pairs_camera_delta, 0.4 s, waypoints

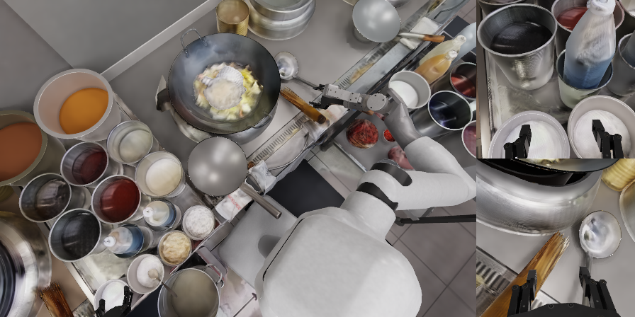R 312 -257 1007, -65 -29 70, 23 -95 -19, 52. L -382 426 761, -38 -54 76, 88 -46 11, 72. Camera 1079, 0 -27 -96

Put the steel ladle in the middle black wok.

R: position x=+64 y=-90 z=+78 rotation rx=-14.2 ry=+8.0 rz=+22.2 grip=-1
